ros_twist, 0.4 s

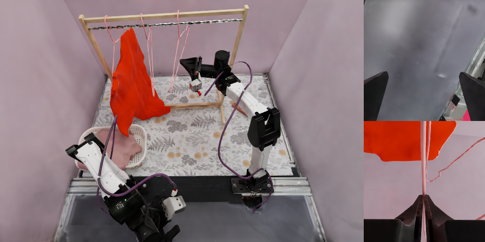R 465 35 384, 16 99 -2, -11 4 99, 3. L -179 97 189, -3 -58 -82, -84 -43 34, 93. Camera -190 25 961, 51 2 -86, 0 -100 -2

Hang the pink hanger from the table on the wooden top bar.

right_twist: {linear: {x: 0.000, y: -0.001, z: 0.001}, angular: {x: 0.00, y: -0.01, z: 0.00}}
right_gripper: {position: 0.000}
left_twist: {linear: {x: 0.000, y: 0.000, z: 0.000}, angular: {x: 0.00, y: 0.00, z: 0.00}}
left_gripper: {position: 0.093}
